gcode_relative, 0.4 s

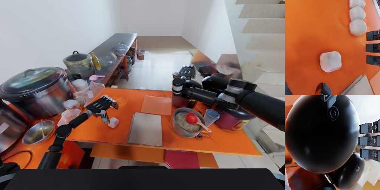R 795 -373 270, 5 -27 -96, -35 90 -27, 88, tips -112 -49 140, -140 -149 138, -114 -170 138, -91 -190 130. L 504 268 136, -8 5 -100, 99 13 -7, 114, tips -112 41 144, -161 174 130, -136 197 129, -109 215 122. Base. Camera 37 1 773, 75 0 -66, 0 -100 0

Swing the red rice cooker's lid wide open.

T1 G91 G1 X2.6 Y-5.1 Z-0.1 A0.1 B0.0 C0.1 S87.3
T1 M100 (thumb) 2.3 0.9 0.6
